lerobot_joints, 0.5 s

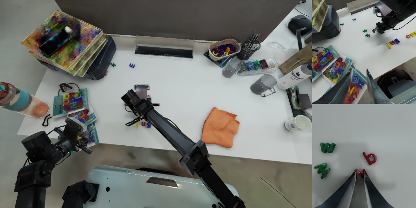R joints 50 150 138 -52 23 40, 440 111 12, 53 4 -85, 7 -100 0, 20. L joints 28 49 36 -37 33 44, 250 316 131, 70 -27 -66, -44 -89 -11, 32. Camera 157 11 739, 36 4 -93, 8 -100 -1
{"right_j1.pos": 50.1, "right_j2.pos": 150.4, "right_j3.pos": 137.6, "right_j4.pos": -51.9, "right_j5.pos": 22.7, "right_j6.pos": 40.0, "right_grip.pos": 23, "left_j1.pos": 27.8, "left_j2.pos": 49.1, "left_j3.pos": 35.7, "left_j4.pos": -37.1, "left_j5.pos": 33.2, "left_j6.pos": 43.8, "left_grip.pos": 36}

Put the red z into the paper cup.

{"right_j1.pos": 51.1, "right_j2.pos": 147.8, "right_j3.pos": 139.2, "right_j4.pos": -57.0, "right_j5.pos": 22.8, "right_j6.pos": 40.7, "right_grip.pos": 0, "left_j1.pos": 27.8, "left_j2.pos": 49.1, "left_j3.pos": 35.7, "left_j4.pos": -37.1, "left_j5.pos": 33.2, "left_j6.pos": 43.8, "left_grip.pos": 36}
